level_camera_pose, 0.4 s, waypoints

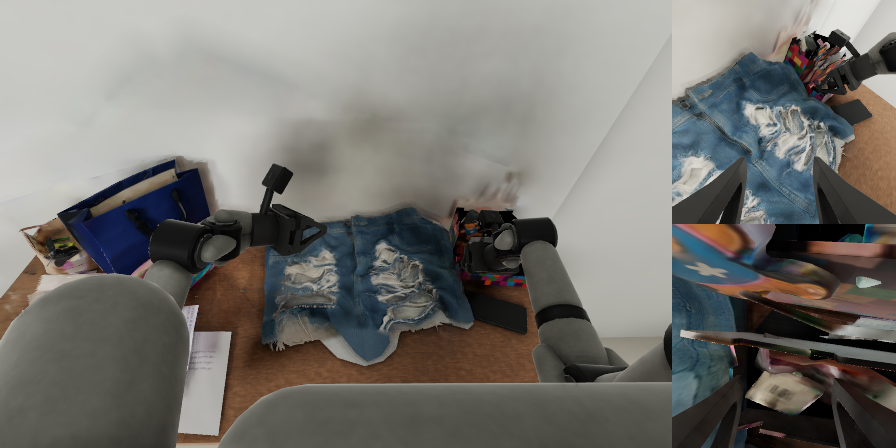R 338 646 499, -11 89 44, 99 11 3, 55. L -41 447 437, 78 41 46, 60 -31 -74, 41. Base. Camera 687, 0 71 70, 100 0 0
R584661375489589544599511503055 L490612359578541546560469426041 B500500500

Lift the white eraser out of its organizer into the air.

R585662374488588546599510507056 L490612359578541546560469426042
